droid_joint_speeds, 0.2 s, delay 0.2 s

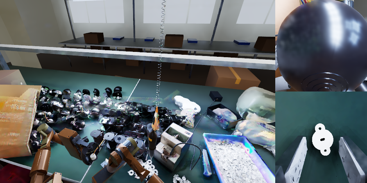R joints 165 -115 -109 -54 4 84 3, 587 158 18, 25 26 -93, 71 -70 0, 26. L joints 15 98 -144 -58 -70 135 -12, 611 228 185, -42 -89 17, 5 17 98, 66. Base. Camera 247 -1 713, 86 2 -52, 2 -100 -1

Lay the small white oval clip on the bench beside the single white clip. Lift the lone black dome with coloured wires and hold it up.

[0.00, 0.00, 0.01, -0.05, 0.00, 0.10, 0.00, 0.67, 0.00, 0.00, 0.00, 0.00, 0.00, 0.00, 0.00, 0.27, 0.000, 0.000, 0.00]
